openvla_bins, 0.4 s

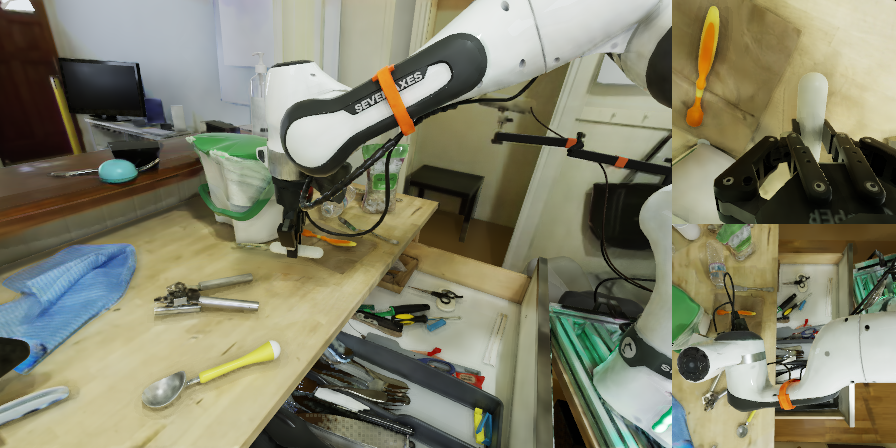R -85 50 669, -5 85 53, -15 51 -85, 29. Camera 410, 5 -89 -45

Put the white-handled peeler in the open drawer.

201 144 84 127 143 135 0
